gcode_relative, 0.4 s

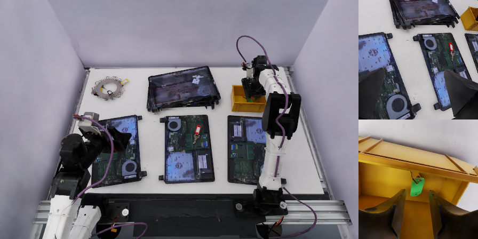R 499 -367 47, 34 -4 -94, 12 -99 9, 38. L 233 220 233, 88 -39 -28, -28 -89 35, 94. Camera -165 -11 950, 53 0 -85, -4 -100 -3

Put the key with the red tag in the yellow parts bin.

T1 G91 G1 X-14.9 Y19.7 Z59.6 A0.9 B-5.2 C-1.4 S38.1
